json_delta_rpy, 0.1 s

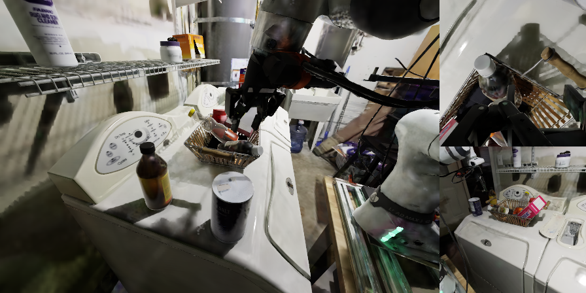R 469 181 202, 21 -12 -97, 67 74 6, 53. Camera 380 529 356, 35 -78 -52, -90 -43 5

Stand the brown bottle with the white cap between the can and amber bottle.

{"arm": {"position": {"x": -9.5, "y": -8.4, "z": -3.1}, "rotation": {"roll": -1.4, "pitch": -0.9, "yaw": 2.7}, "grip": 0.64}}
